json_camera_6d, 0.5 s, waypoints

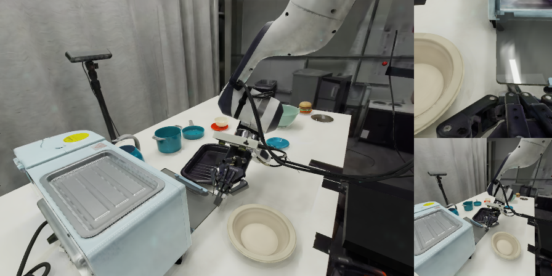R 31 179 571, -45 83 -33, -81 -24 53, 1. Camera 452, -3 -89 -46
{"arm": {"position": [0.031, 0.179, 0.571], "rotation": [-0.363, -0.505, -0.783, -0.814, -0.237, 0.531], "gripper": 0.001}}

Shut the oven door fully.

{"arm": {"position": [0.007, 0.113, 0.521], "rotation": [-0.387, -0.499, -0.775, -0.788, -0.258, 0.559], "gripper": 0.000}}
